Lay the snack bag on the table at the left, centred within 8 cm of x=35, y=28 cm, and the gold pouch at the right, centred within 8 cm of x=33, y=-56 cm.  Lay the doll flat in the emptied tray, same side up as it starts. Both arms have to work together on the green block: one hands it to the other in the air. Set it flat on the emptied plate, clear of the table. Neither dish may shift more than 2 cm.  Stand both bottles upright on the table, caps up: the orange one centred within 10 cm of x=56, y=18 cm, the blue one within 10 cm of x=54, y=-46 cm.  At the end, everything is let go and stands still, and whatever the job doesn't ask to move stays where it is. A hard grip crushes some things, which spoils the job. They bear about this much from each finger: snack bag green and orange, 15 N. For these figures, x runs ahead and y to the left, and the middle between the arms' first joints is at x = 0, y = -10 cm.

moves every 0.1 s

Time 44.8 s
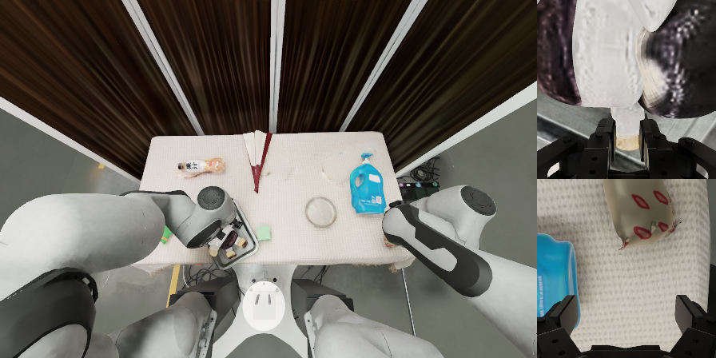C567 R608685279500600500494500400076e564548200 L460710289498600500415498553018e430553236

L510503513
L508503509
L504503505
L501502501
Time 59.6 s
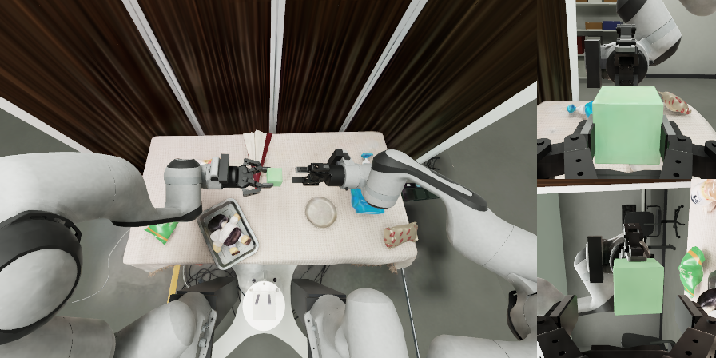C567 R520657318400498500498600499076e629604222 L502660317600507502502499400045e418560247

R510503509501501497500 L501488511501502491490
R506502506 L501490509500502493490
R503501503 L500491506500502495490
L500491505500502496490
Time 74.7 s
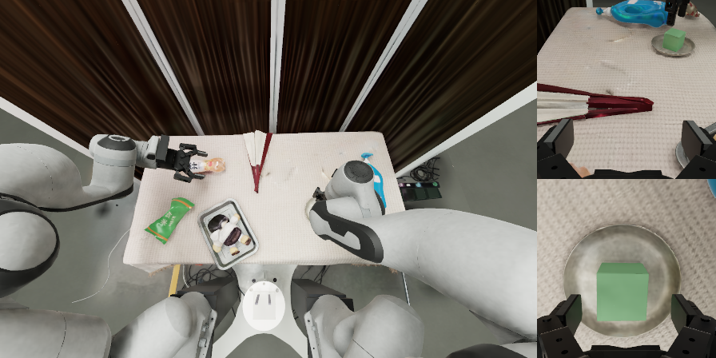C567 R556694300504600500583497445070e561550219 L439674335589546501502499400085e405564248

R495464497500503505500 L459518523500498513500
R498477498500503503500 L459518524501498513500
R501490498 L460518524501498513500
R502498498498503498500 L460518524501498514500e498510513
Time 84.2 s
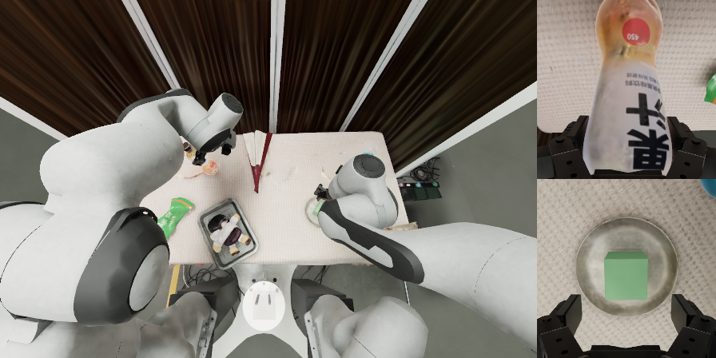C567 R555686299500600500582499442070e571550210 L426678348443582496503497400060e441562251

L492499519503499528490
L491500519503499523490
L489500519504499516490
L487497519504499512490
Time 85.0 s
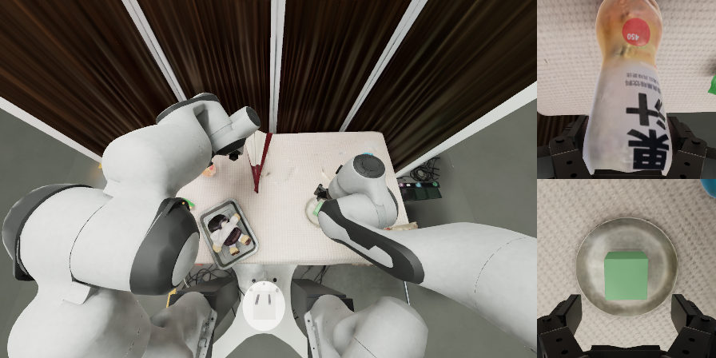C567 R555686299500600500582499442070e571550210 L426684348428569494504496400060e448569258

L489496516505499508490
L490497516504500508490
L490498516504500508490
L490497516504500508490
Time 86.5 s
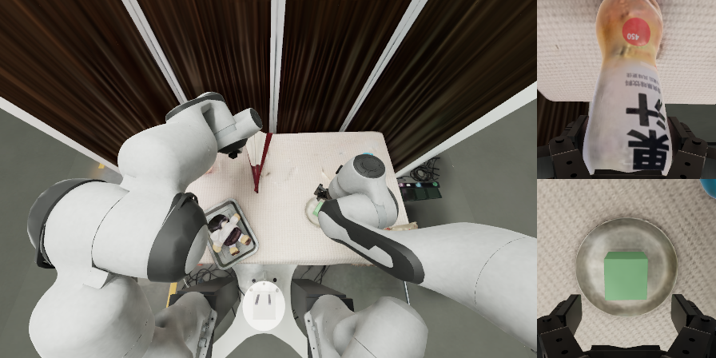C567 R555686299500600500582499442070e571550210 L424684353423563496505500400060e449572261

L500498498
L500498498
L500498498
L500498498
L500498498
L500498498
L500498498
R511500511500497500490 L500498498500501499525
R522501521500495500490 L500498498500501499525
R531501532500494500491 L500498498500501499525
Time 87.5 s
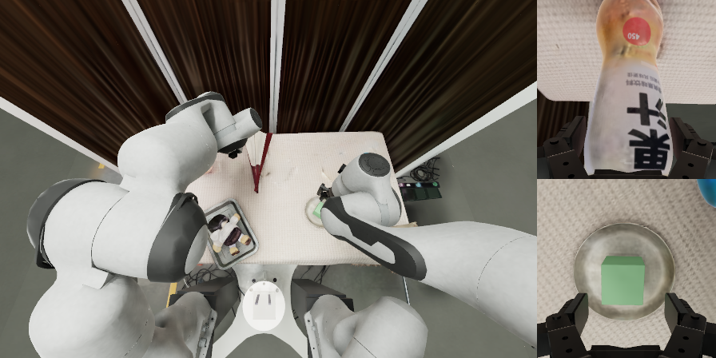C567 R557686300499600500583501445060e571550211 L424684353423563496505500400066e449572261

R525501529500495499500 L500498498500501499519
R526502533500495497500 L500500497499501499507
R525503535500494496500 L500502497
R529503538500492496500 L500503498
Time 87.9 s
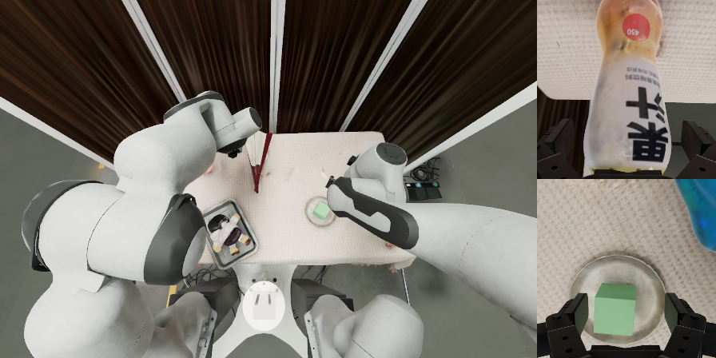C567 R567686309495600500587505450060e565550218 L424683352423564497505501400085e449572260

R525503531500494495500 L500503499
R528503532500494493500 L506497500
R529503533499493494500 L512490501
R531503536498492495500 L518485501
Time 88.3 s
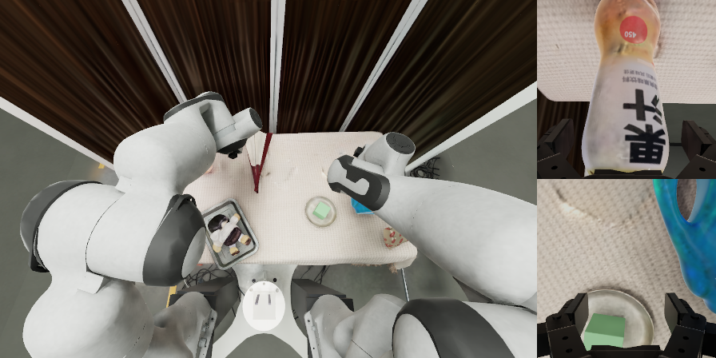C567 R575686318497600503590504457060e552552228 L424682352423564497503500400085e449571260

R525504527497494496500 L517486501
R526505527496495497500 L524480500
R525505529497494498500 L530476499
R527503534497493500500 L536471500
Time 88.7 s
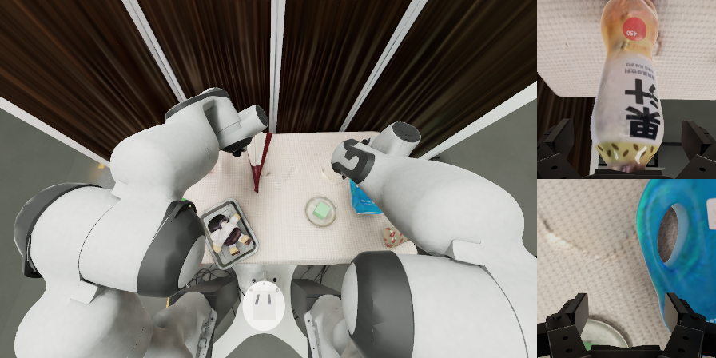C567 R584687326500600502593500463060e544556237 L430677353423564500501501400085e450569257

R520502528497495500500 L531477500499497499500
R522503530497495500500e497519532 L527480498498496495500
R522504532498494501500e501521533 L522484495498496492500
R525504536498493501500 L520484493497496489500
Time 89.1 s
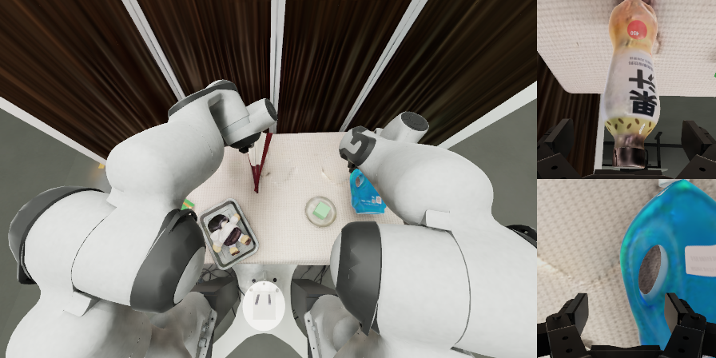C567 R593687334501600502595499469060e544561246 L437670353424565501501503400085e451568255

R519503529498495502500 L516488493497496491500
R521503531498495501500 L514489491497496489500
R521504535498494501500 L513491488497496486500
R524503539498493501500 L512492486497496483500
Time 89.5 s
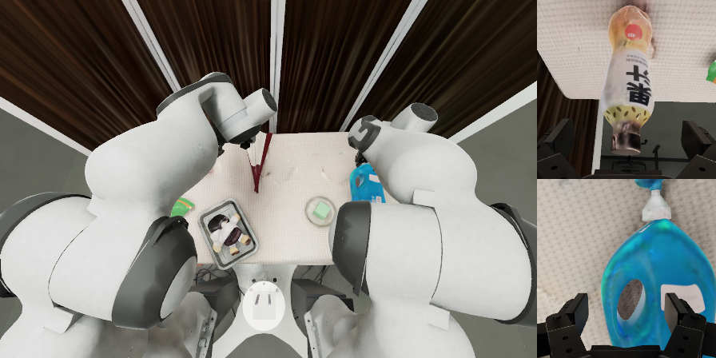C567 R601687341501600501597499475060e545566253 L440666352430571500502502400085e449565252

R518503533499494501500 L510495488497497486500
R520504534499494502500 L508494487498498485500
R521504536499494502500 L509494485498498483500
R525503540499493502500 L511494484498498481500
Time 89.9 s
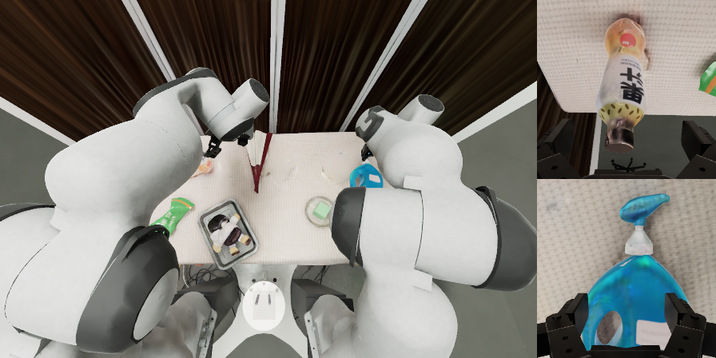C567 R609688349502600501598498482060e548572260 L440663350439579500502502400085e445561248

R519502534499495502500 L509495486498498484500
R510502525499497502500 L509492484498498481500
R500502516 L511490482498498477500
R493500511 L512488480499498473500
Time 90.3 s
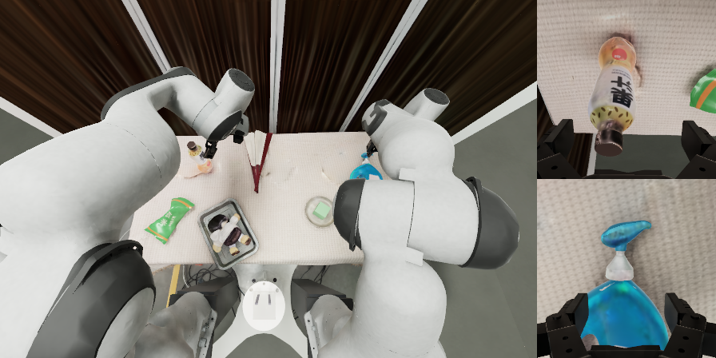C567 R615689354502600500599498485060e551577265 L442660347454589499503501400085e440557242

R490498509 L510484479499498472500
R493497507 L508487483499498479500
R497497504 L509488484500499480500
L513491486500499481500
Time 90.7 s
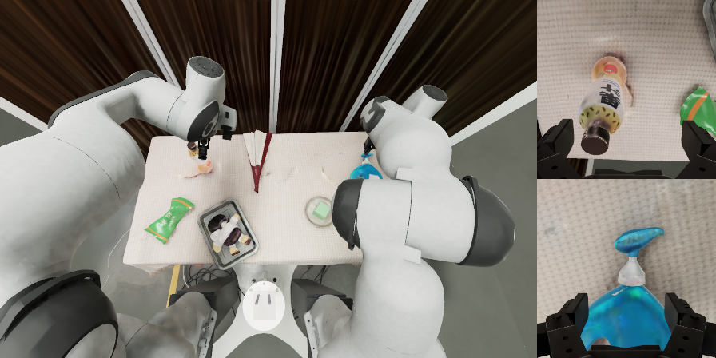C567 R612688356500600500599500486060e551577266 L441655343472596500503501400085e435553234

L515493487499499481500
R502501499 L512496490499499486500
R502501499 L510495492499499487500
L511495493499499487500
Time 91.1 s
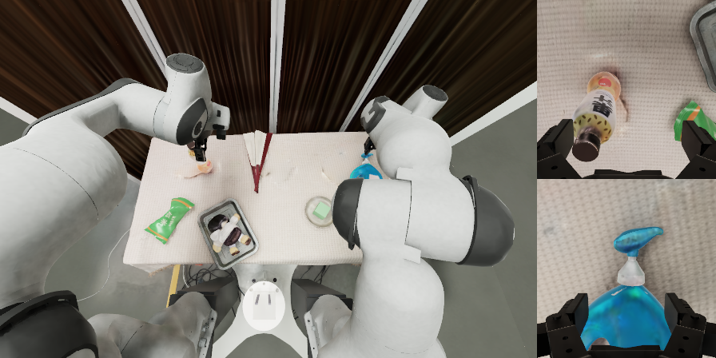C567 R613689356500600500599500486060e551577266 L442654341482598500503501400085e434551229

L512494493499499485500
L510493493499499485500
L509492493500499485500
L508494495500499489500
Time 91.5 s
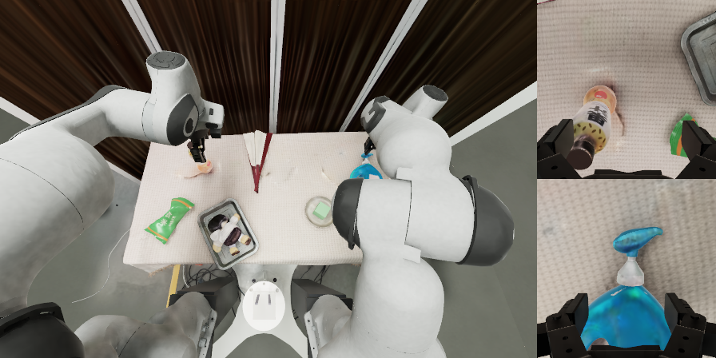C567 R613689356500600500599500486060e551577266 L443652339494600500503500400085e432550226

L508496497500499492500
L509498498499499494500
L510500500499499494500
L510500500499499494500
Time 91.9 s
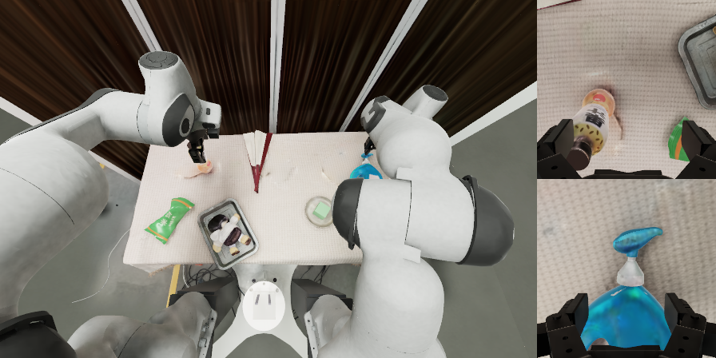C567 R613689356500600500599500486060e551577266 L444651338497600500503500400085e432550225

L507500501499499496500
L504500501
L502500502
hold
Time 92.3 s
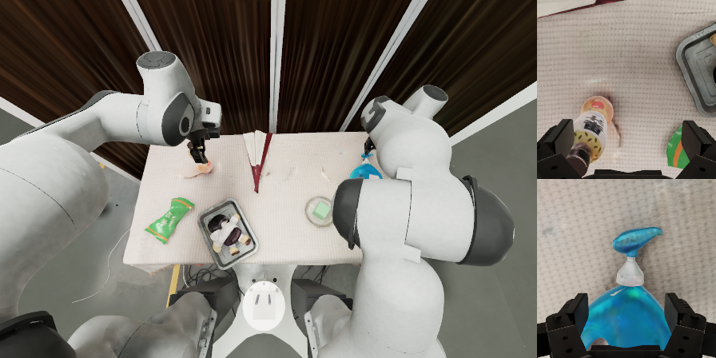C567 R613688356500600500599500486060e551577266 L446651338500600500504500400085e432550225

hold
hold
hold
hold
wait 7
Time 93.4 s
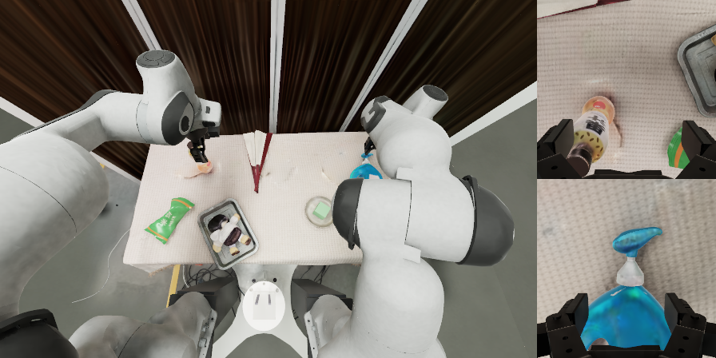C567 R613688356500600500599500485060e551577266 L446651338500600500504500400085e432550225

hold
hold
hold
hold
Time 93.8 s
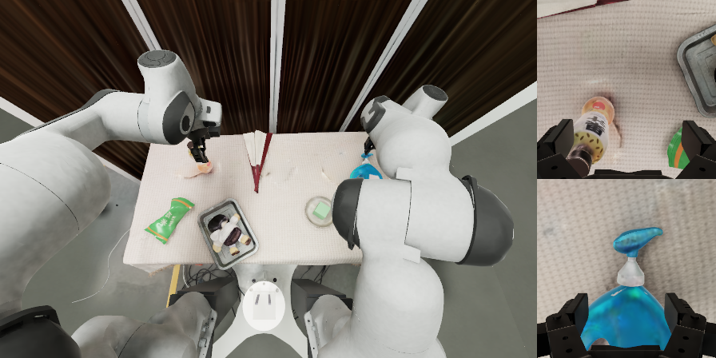C567 R613688356500600500599500485060e551578266 L446651339500600499504499400085e432550226

R501515499
R502530498
R503541497
R504537499
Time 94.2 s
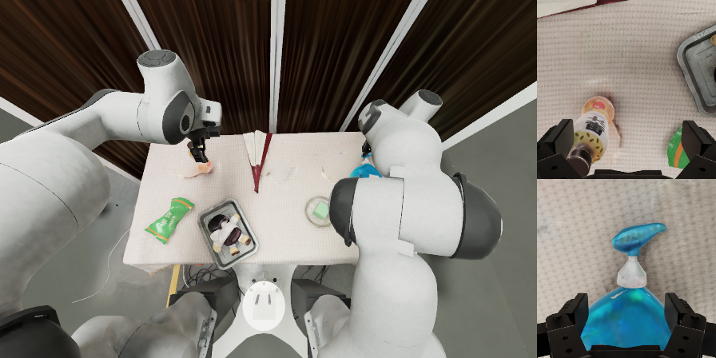C567 R612695355500600498599500484060e551580268 L446651339500600499504499400085e432550226

R505535501
R505530502502497500500
R504525504503497500500
R504521505503497501500
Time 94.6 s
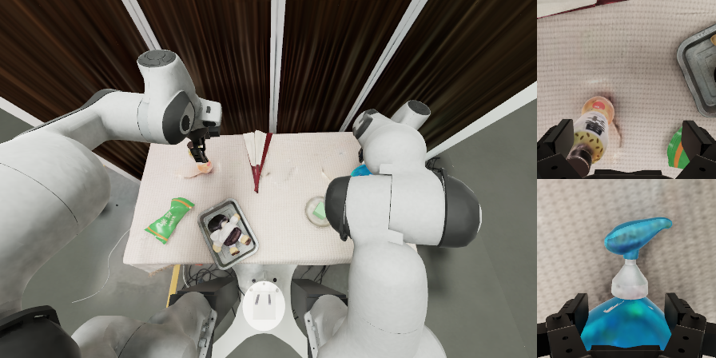C567 R613704354501600497599499483060e550585271 L446651339500600499504499400085e432550226

R503517506503497501500
R503514506503497501500
R503510507504497500500
R503509508504497500500
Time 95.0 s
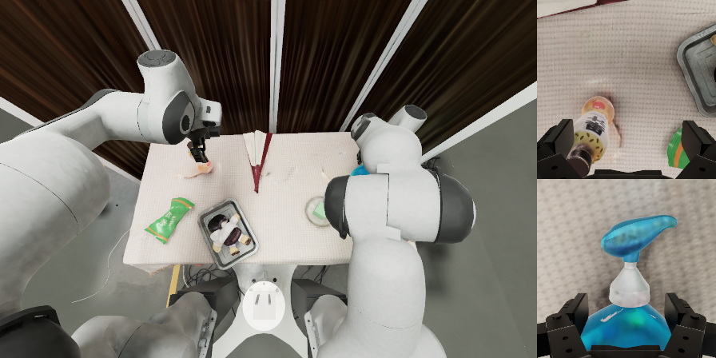C567 R613708354500600497599499483060e551587272 L446651339500600499504499400085e432550226

R503510507503497500500
R503511507503497501500
R504512507503497501500e512504502
R504509507503497500500
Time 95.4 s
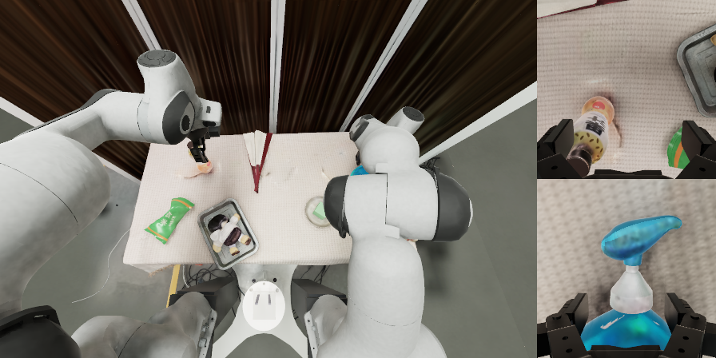C567 R612710354500600497598499483060e551588273 L446651339500600499504499400085e432550226

R504506507503497500500
R504503506503497500500
R504501507503496500500
R504501507503496500500
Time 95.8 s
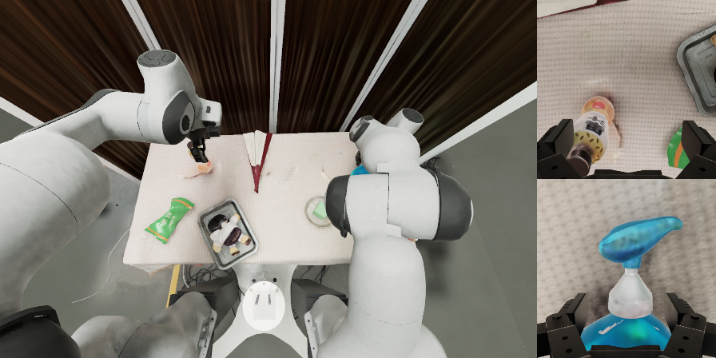C567 R613711354500600498599500483060e552588273 L446651339500600499504499400085e432550226

R503501506503496500500
R503501504502497500500
R502500502
hold
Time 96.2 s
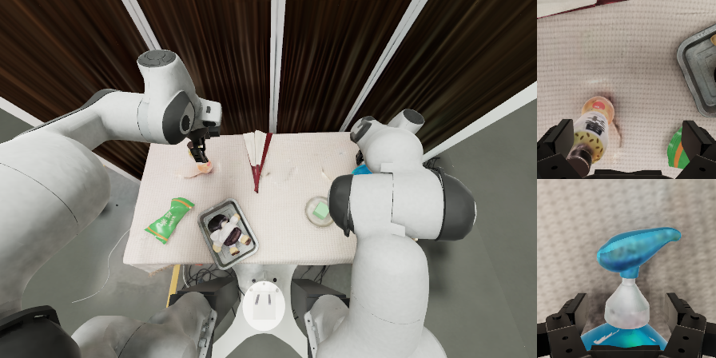C567 R614712355500600500599500485060e554588274 L446651339500600499504499400085e432550226

R500498500
R499498500
R499498499
R499499498
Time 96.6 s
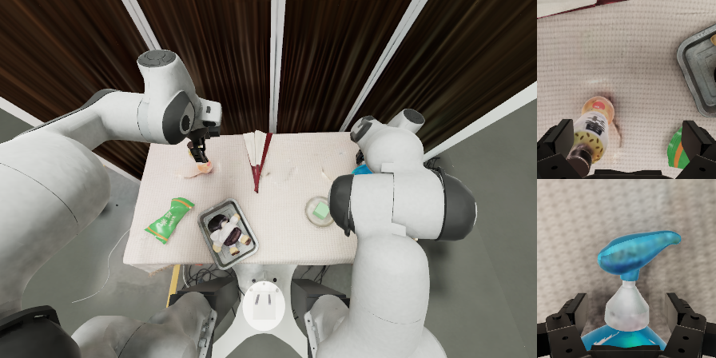C567 R614712356500600500599500486060e554588274 L446651339500600499504499400085e432550226

R499499498
R499499498
R499499498
R499499499
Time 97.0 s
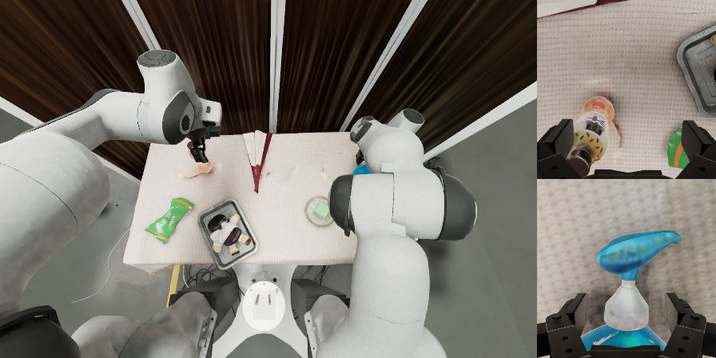C567 R614712356500600500599500486060e554588274 L446651339500600499504499400085e432550226

R499499499500501500460
R499498499500501500460
R499498499500501500460
R499498499500501500460
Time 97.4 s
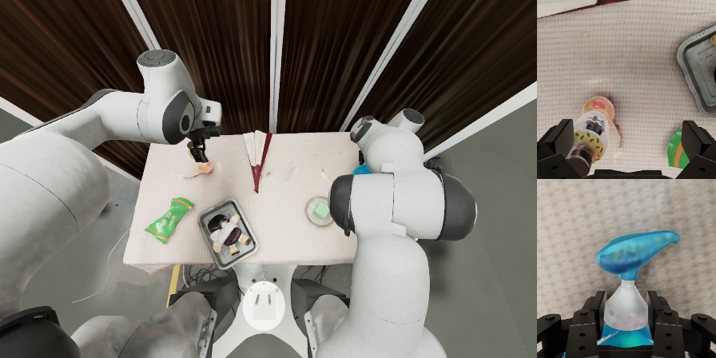C567 R614712356500600500599500486032e554588274 L446651339500600499504499400085e432550226

R499499498500501500469
R499499498500501500468
R499499498500501500468
R499499498
R499499498
R499499498
R499499498
R499499499
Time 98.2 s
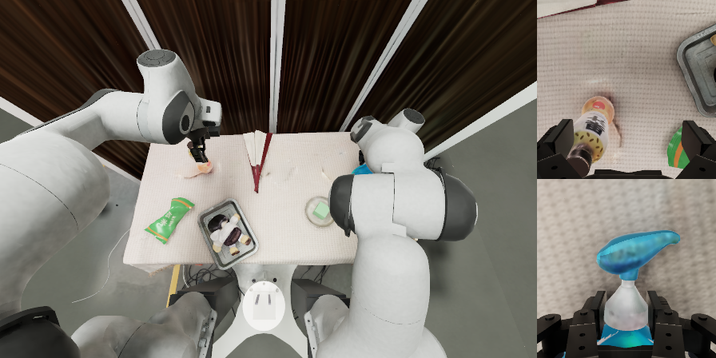C567 R614711356500600500599500486032e554588273 L446651338500600499504499400085e432550226

R499500499
R498500499
hold
R494495503499498500490
R490490507500496500490
R482481514500492500490
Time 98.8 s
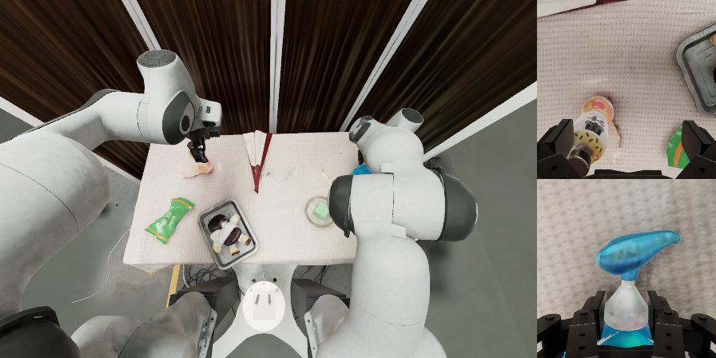C567 R612711356501600500599499488032e553587273 L446651338500600499504499400085e432550226

R474472521500488501490
R468464526500486501490
R466459529501484502490
R466456530501483502490
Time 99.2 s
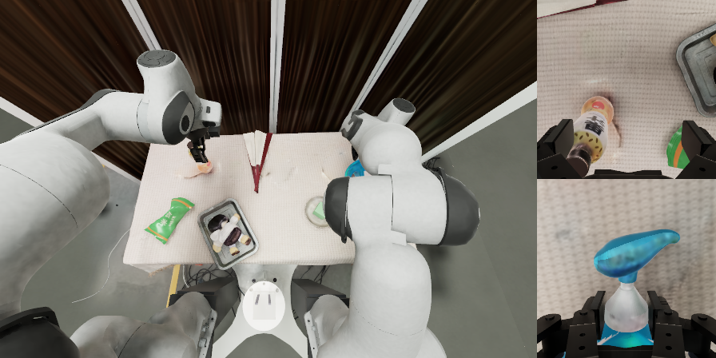C567 R602704360501600499600499499032e550584271 L446651338500600499504499400085e432550226

R468455529501482502490
R475453529501484501490
R481451530501486501490
R493449531504492502490
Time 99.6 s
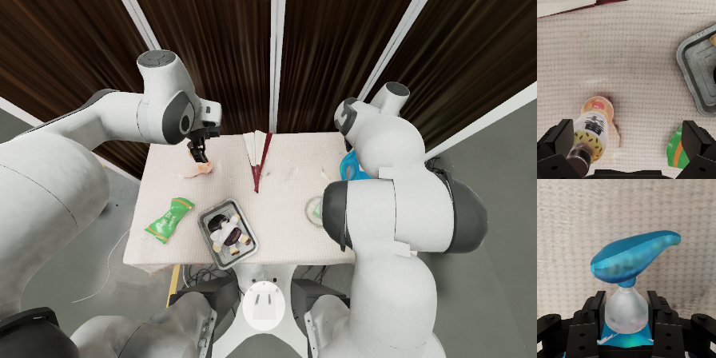C567 R593694365501600499599499510032e547580268 L446651338500600499504499400085e432550226

R502448533508496502490
R515450532513503503490e515487491
R522452530517508504490e517485488
R530457528519514504490
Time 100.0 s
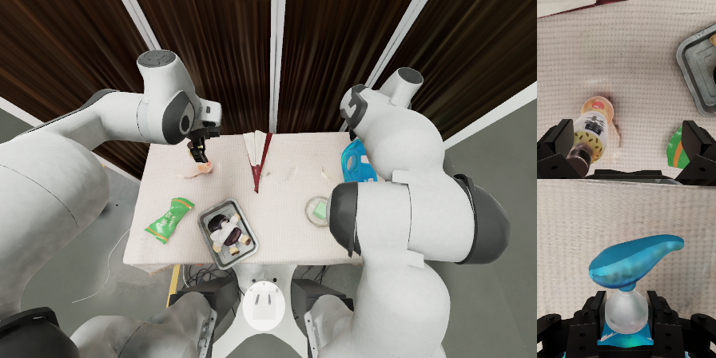C567 R594682372500600508600500509031e549576265 L446651338500600499504499400085e432550226

R533463525520518504490
R533468520519521504490
R532471517519522503490
R530471513519523502490
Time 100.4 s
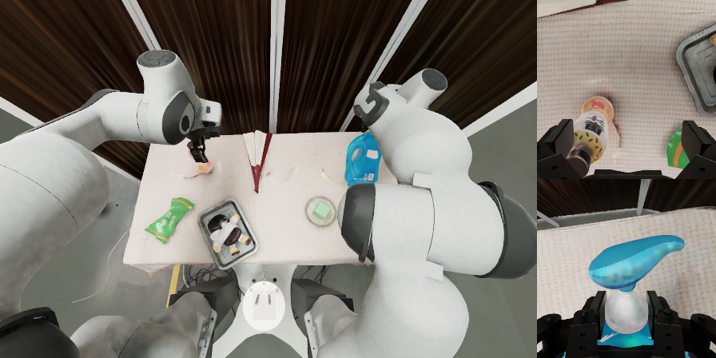C567 R605673376502596526599502487031e552572261 L446651338500600499504499400085e432550226

R529471510519523501490
R525471502519523499490
R521471495519524498490
R515473487519524497490
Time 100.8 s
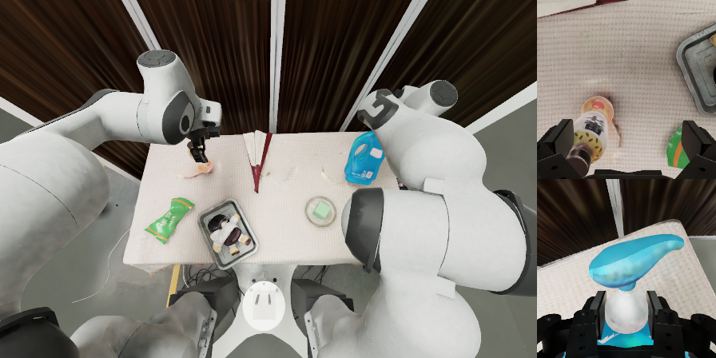C567 R613668375512591540593504464031e551568257 L446651338500600499504499400085e432550226

R511474480519524496490
R506475475518523495490
R504476473518524495490
R499477473517524494490
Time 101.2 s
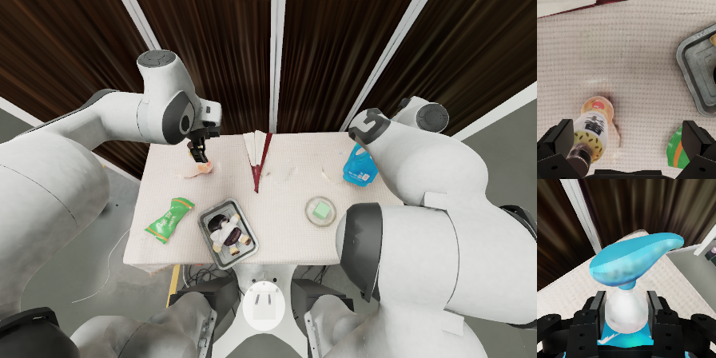C567 R616664366528583549582505444031e546564251 L446651338500600499504499400085e432550226

R496478473517524494490
R492481475516523492490e453502488
R489482476516522491490
R486485480515520489490
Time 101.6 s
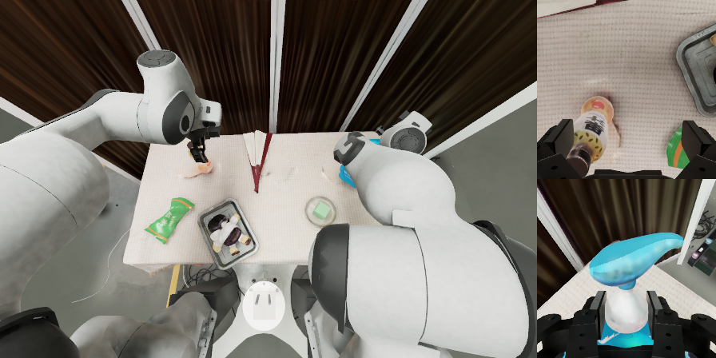C567 R613660355544573552568510428031e535562245 L446651338500600499504499400085e432550226

R484487483514519487490
R483489487512516486490
R482491489512515485490
R481493491511511485490
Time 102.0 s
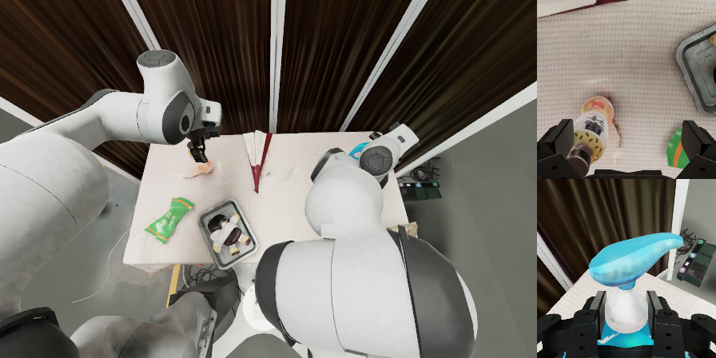C567 R608658347558563552559513420031e518568242 L446651338500600499504499400085e432550226

R482495492510509486490
R487496497507506490490
R489498498506505492490
R491499499505504493490
